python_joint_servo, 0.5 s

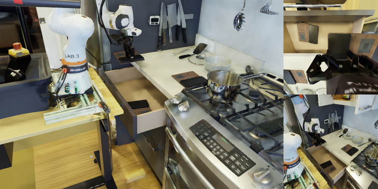R joints 37 6 -10 -155 -3 164 29, 370 182 65, 4 -2 -100, 1 100 -2, 78. Camera -135 -1142 638, 35 78 -52, 91 -41 0
arm.servo_j([0.639, 0.102, -0.170, -2.709, -0.054, 2.864, 0.514])
arm.gripper.move(0.078)

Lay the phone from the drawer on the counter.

arm.servo_j([0.577, 0.248, -0.154, -2.460, 0.027, 2.752, 0.378])
arm.gripper.move(0.062)
